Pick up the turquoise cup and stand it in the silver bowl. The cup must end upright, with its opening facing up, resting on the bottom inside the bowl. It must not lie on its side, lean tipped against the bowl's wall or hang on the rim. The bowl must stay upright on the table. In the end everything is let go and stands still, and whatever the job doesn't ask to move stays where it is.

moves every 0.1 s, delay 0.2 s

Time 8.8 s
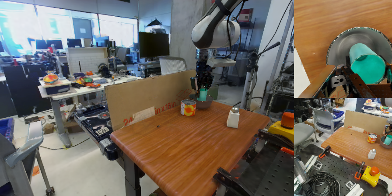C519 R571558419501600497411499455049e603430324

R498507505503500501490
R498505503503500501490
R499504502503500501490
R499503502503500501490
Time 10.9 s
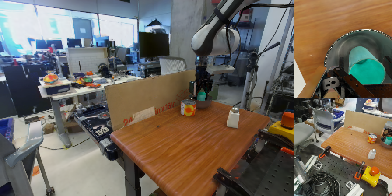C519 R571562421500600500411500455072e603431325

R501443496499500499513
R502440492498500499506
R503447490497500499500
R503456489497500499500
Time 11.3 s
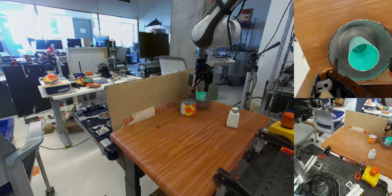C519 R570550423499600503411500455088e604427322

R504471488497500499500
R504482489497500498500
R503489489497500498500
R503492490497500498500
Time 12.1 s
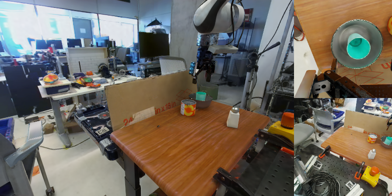C519 R570541422499600501411500455088e605422319

R501495497
hold
hold
R500503500
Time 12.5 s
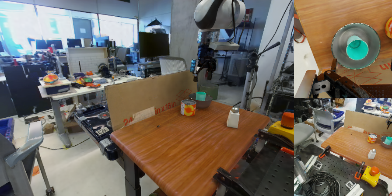C519 R571538420500600500411500455088e605421318

R499502501
R499501502
R499501503
R499501503
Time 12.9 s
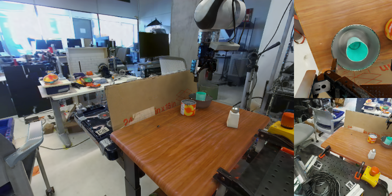C519 R571539420500600499411500455088e605421318

R499501503
R499501503
R499501503
R499501503
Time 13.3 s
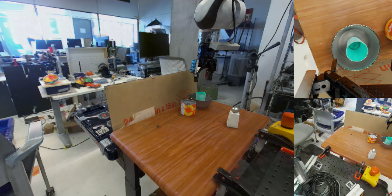C519 R571539420500600499411500455088e605421318

R499501503
R499501503
R500501503
R500501503
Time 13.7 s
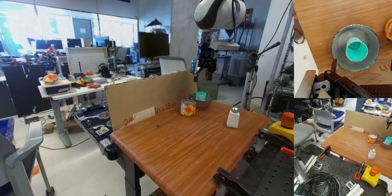C519 R571539420500600499411500455088e605421318

R500501503
R500501503
R500501502
R500501502
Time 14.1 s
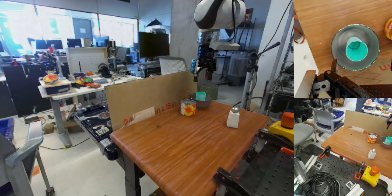C519 R571539420500600499411500455088e605421318

R500501501
done
